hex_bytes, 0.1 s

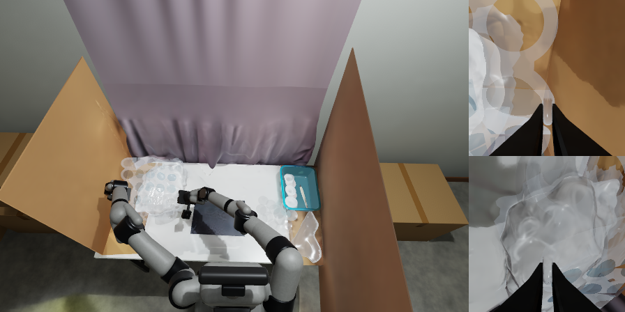R -270 1261 564, -63 74 22, -77 -62 -14, 8. L -575 1221 556, -35 91 23, -94 -33 -9, 8. Camera 1387, 2 83 56, 100 -2 0

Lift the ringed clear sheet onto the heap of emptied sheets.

7FE7F97FF80A7FE7FFFFF8008008008027F77FCFFF
